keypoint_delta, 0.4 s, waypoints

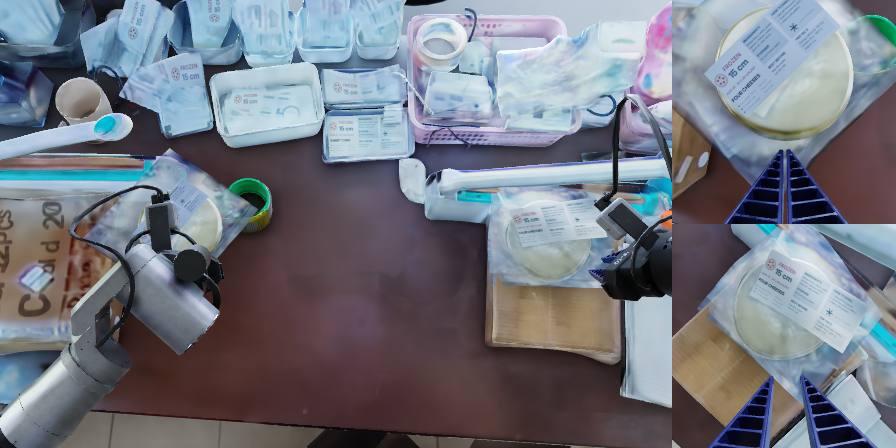R 408 893 264, -26 92 31, 75 -1 66, 29. L -236 915 260, -14 90 41, 97 6 22, 6. Camera 1028, 0 94 35, 100 0 0

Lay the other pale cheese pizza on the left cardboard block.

R500500500497500497504500503 L379504539445497483464497470
